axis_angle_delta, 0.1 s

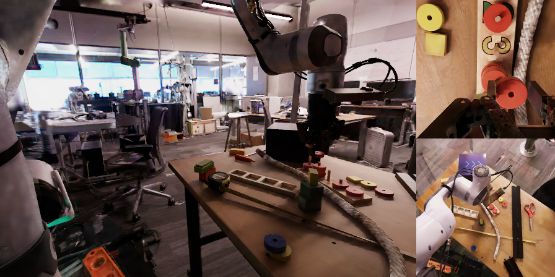R 675 -70 91, 1 0 -100, -89 46 -1, 36. Camera 69 -308 265, 62 75 -22, 77 -64 -3

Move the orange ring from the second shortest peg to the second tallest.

position: 1.1 -0.2 -1.5; rotation: -0.17 0.75 -0.64 1.8; gripper: 2.5
